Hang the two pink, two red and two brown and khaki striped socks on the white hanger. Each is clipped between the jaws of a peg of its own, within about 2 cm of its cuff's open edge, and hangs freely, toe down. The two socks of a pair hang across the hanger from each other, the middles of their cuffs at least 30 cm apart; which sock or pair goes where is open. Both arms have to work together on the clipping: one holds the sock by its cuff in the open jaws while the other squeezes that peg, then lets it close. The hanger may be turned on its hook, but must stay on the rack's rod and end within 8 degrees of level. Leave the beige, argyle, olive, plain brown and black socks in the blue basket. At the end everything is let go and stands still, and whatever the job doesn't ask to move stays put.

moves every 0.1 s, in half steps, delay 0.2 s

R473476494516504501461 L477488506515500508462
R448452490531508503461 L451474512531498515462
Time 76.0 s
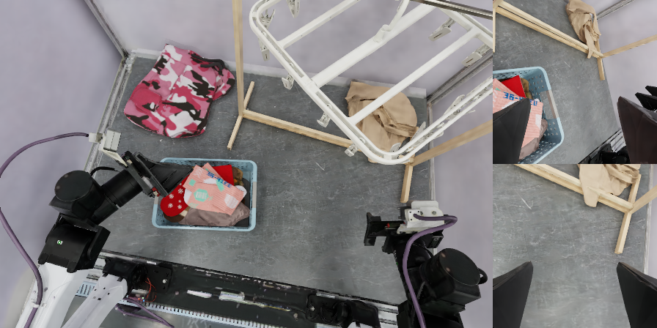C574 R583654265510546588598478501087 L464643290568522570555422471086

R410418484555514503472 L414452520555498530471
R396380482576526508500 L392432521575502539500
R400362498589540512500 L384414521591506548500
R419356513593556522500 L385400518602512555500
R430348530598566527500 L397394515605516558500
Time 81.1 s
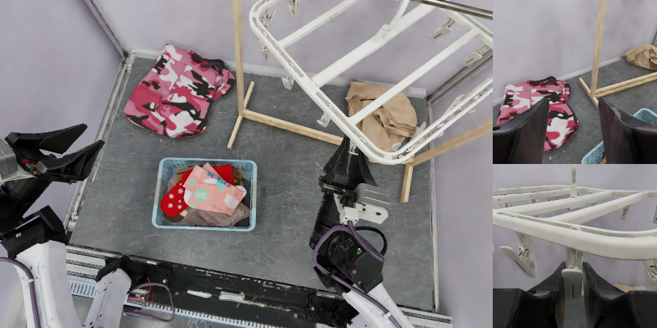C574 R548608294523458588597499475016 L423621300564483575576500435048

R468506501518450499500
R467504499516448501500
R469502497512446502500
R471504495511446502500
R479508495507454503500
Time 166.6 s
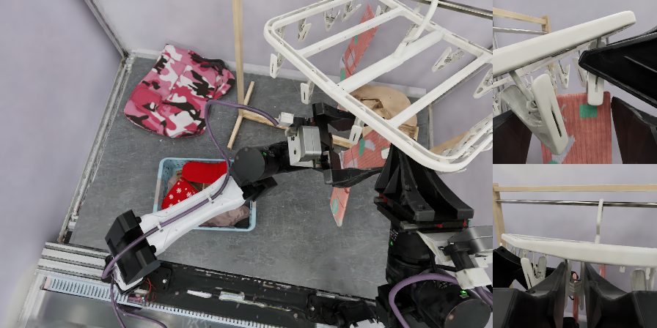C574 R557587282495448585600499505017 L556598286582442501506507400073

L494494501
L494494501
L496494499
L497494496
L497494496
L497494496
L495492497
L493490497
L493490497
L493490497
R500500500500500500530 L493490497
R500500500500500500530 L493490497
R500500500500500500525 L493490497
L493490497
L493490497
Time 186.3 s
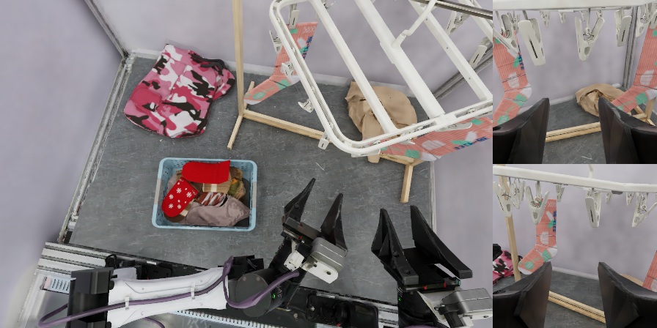C574 R566614261487459590599496513048 L536615272547469583587506452048

R498508502497498509500 L494454487506506487500
R504506501499502508500 L496466486505506491500
R504502501501502506500 L498476488505506493500
R506500501 L501482492504504497500
R508496501 L501488496
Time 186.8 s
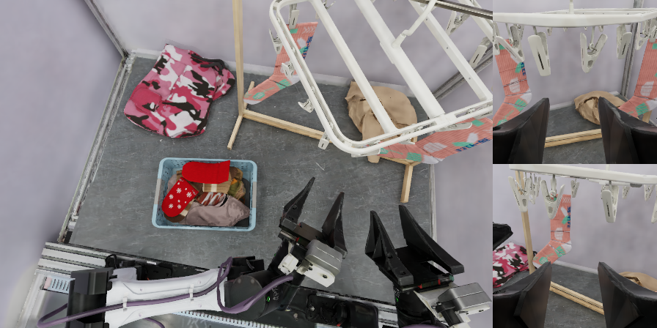C574 R563616261481461590598498520048 L535611271546466582588502452048

R508494501 L504498497
R506492499 L504504499
R504494499 L502506500
R502496500 L502506500
L502506500
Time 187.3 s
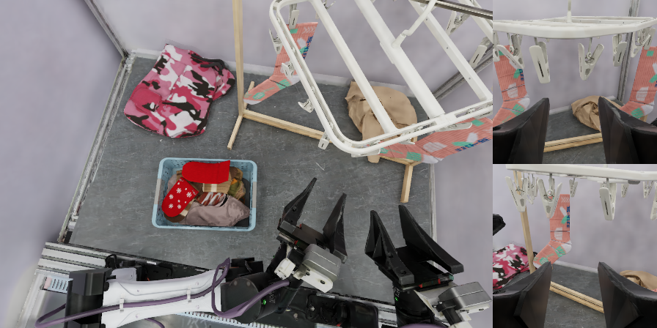C574 R563616261483461590598500519048 L535608270546464581587501451048

L502506500
L502506500
L502506500
L500506502
L500506502
R532502497500496498500 L524504496
R562502492500490500500 L545500489502498500500
R579502489500484500500 L543500489
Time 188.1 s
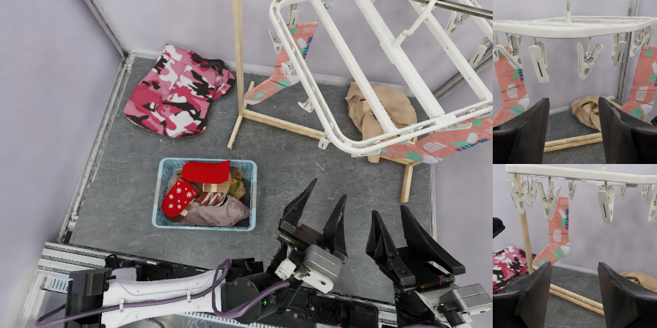C574 R564616261483460590598500518048 L535608270547464581587501450048

R553504487498468500500 L536516494
R492500487497456496500 L519530503499496506500
R457492485499460492500 L509520507
R444486481502470489500 L507518507
R461490486501482492500 L507518507
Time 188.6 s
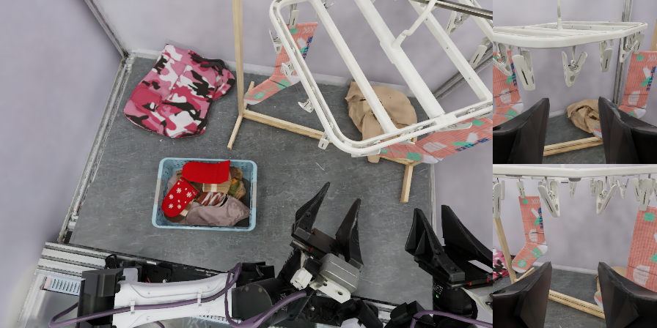C574 R583618262487460591599504516048 L540606268547462580586501450048

R479498493499488496500 L507516507
R492506499494494501500 L505512505
R496506501494496503500 L501506504
R501506504495498505500 L497498505
R503504504 L496494503
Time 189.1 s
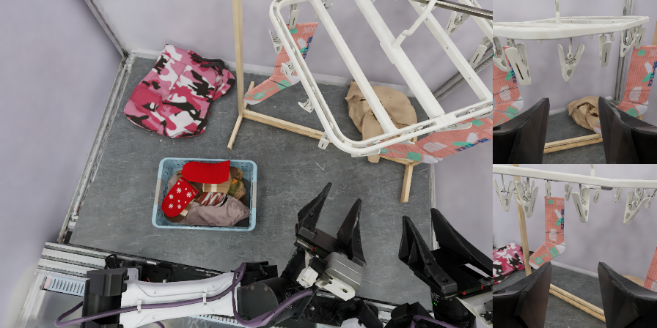C574 R576615259475459588597497526048 L541609268547464580587503451048

R505502503 L496496503
R507500503
R504500501
hold
hold
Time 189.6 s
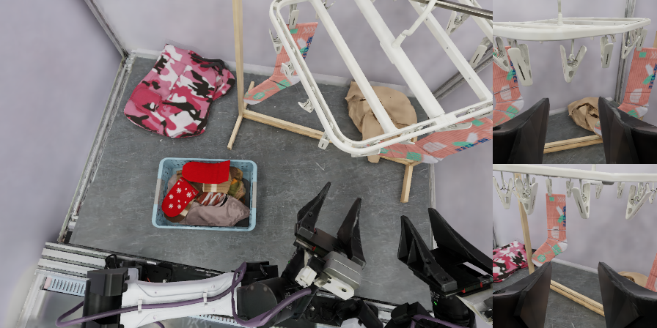C574 R576616260475460588596500527048 L541608268546463581587501451048

R500496500
R500496500
R500496500
R502494500 L471516507491510508538
R502496500 L440530516482518515538
R502496500 L395550527470530525528
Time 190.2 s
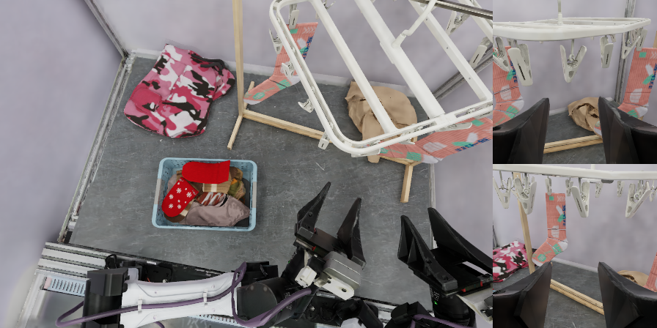C574 R577617260476461589596501527048 L541608268546463581587501451052

R500494498 L364544536460540527500
R500494498 L360562537453546534500
R500494498 L373596529448552545500
R500496498 L398648522445558561500
L414688518442562578500
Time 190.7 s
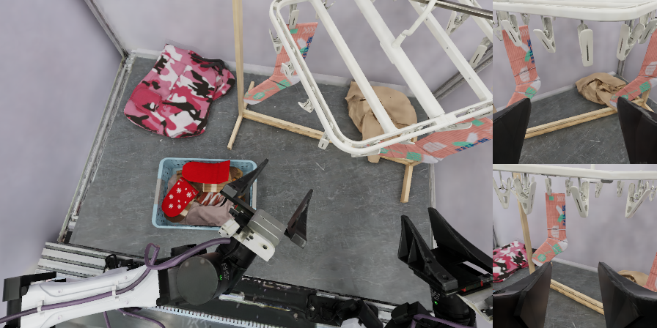C574 R577617260476461589596501527048 L515609277559480579580502440085

R477490510506506499510 L421708513439566589500
R456484519508512501510 L422706504440568591500
R423474535512524500507 L420686497443568588500
R419474550512540502500 L420664495451570585500
R438486567507558505500 L418658497453570585500
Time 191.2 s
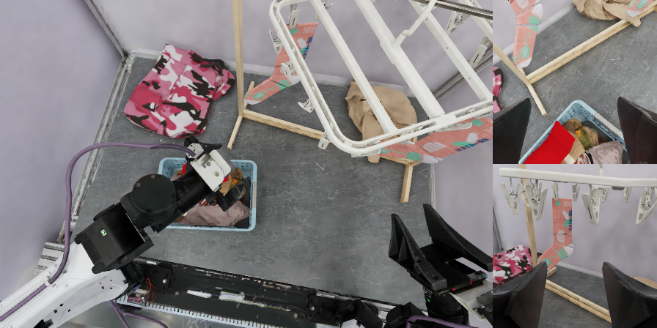C574 R569613260472456586595499530057 L492635290573531561561512422085

R462502581501576506500 L411654498455570584500
R484504578500578502500 L403648501456568582500
R487494559504570501500 L397642504458566580500
R518476523510558500500 L409616498464558567500
R554456495517546505500 L420590495470550555500
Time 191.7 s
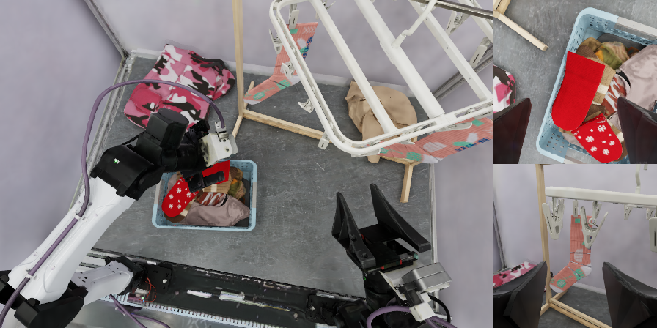C574 R545612271479453586597499523057 L476664298556579524526511404085

R557446479520530509500 L443548485483534535500
R537450476519514507500 L463516486491522522500
R518468483513506504500 L477500485496512511500
R508478487510502500500 L484498490497506507500
R503484491506500499500 L488500490497502505500
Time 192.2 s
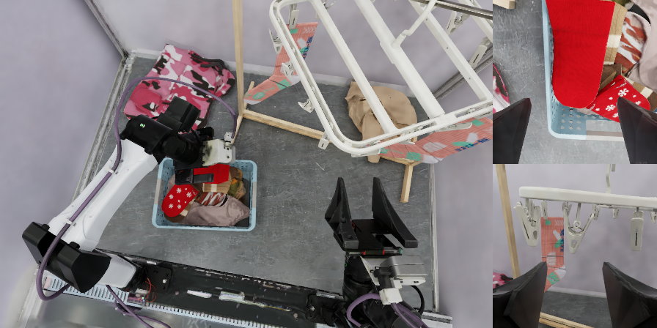C574 R549610273499451587600500501057 L466678299536593502502501400085

R499490496 L489500492
R497496496 L491500491
R496498499 L493498493
R494502501 L495498497
R494502501
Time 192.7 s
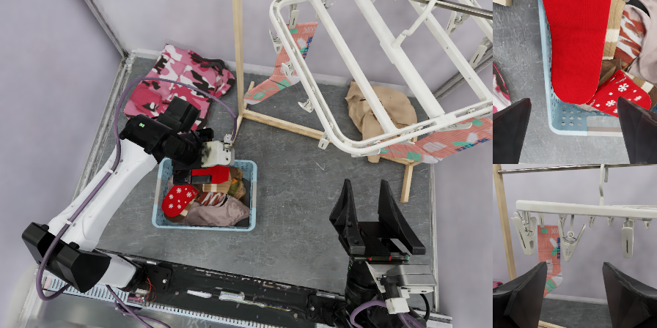C574 R551607272501448585600500499057 L465678298534594501500501400085

R494502503
R494504503
R496504503
R496504503
R498504502
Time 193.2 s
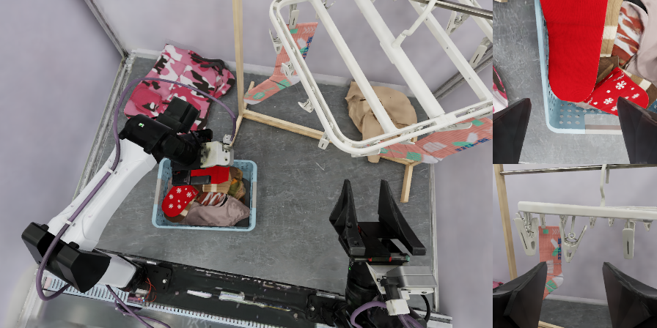C574 R550607272500447585600500500057 L464678298534594500500500400085

R498504502
R498504502
R498504502
R498504502 L512522500500500500460
L524546498500500500460
L529560493500500500460
L531572491498500500462
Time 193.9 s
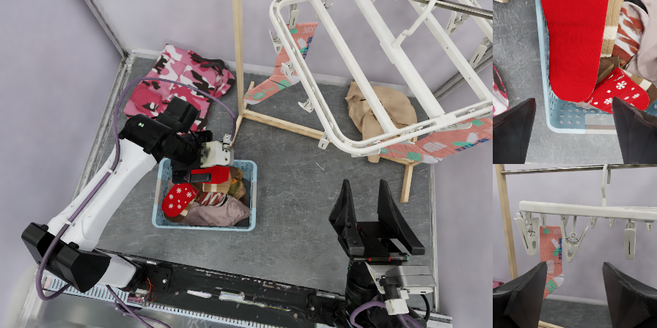C574 R550607272500447585600500500057 L465678298534594500500500400061

L527554494498500500467
L522536498500500500481
L514526500
L509526494
L507540491494498503500
